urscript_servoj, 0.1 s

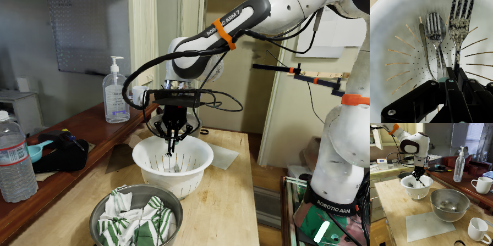R joints -1 -4 5 -134 20 127 63, 485 83 167, -4 28 -96, 96 29 4, 10. Camera 221 636 511, 34 -86 -38, -92 -39 5
servoj([-0.0255, -0.0643, 0.0819, -2.3378, 0.3431, 2.2229, 1.1011])
rq_move(226)

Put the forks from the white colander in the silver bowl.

servoj([-0.0311, -0.0687, 0.0805, -2.3260, 0.3063, 2.1845, 1.1387])
rq_move(254)
